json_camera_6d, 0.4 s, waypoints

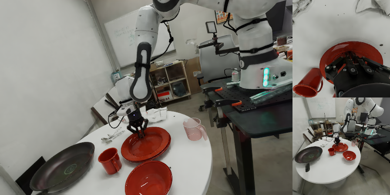R -25 218 803, 31 92 23, 94 -34 10, 11. Camera 455, -31 -90 -30
{"arm": {"position": [-0.025, 0.218, 0.803], "rotation": [-0.168, -0.190, 0.967, 0.937, -0.335, 0.097], "gripper": 0.011}}

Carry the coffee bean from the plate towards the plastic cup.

{"arm": {"position": [-0.022, 0.210, 0.781], "rotation": [-0.172, -0.184, 0.968, 0.932, -0.348, 0.100], "gripper": 0.007}}
